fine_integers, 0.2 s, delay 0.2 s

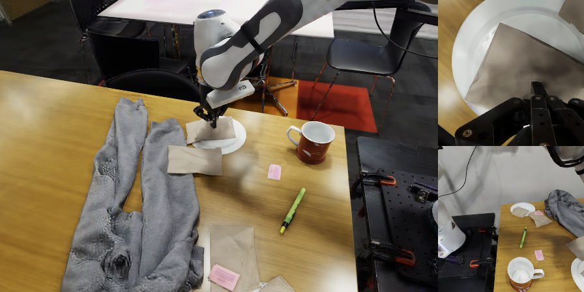R 655 -212 38, -1 1 -100, 69 73 0, 0. Camera 475 416 605, 17 -68 -72, -97 -24 0
65501,-21217,3801,-11565,-29111,-106,0

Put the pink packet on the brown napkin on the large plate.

66005,-21422,3631,-11278,-29312,18,0
